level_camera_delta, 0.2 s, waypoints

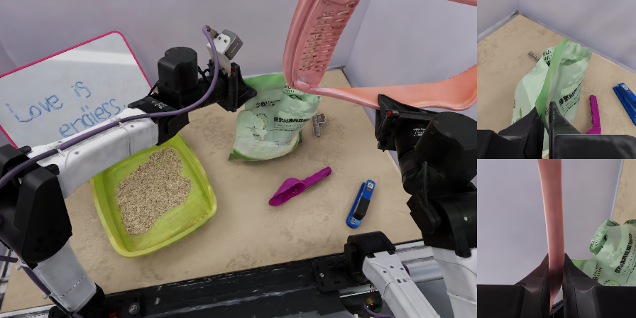R 278 384 395, 24 13 96, 4 99 -15, 9. L 29 456 509, 80 15 59, 61 -18 -78, 6. Camera 749, 0 82 57, 100 0 0

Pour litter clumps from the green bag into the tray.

R499499500500501500492 L476496506505478501494
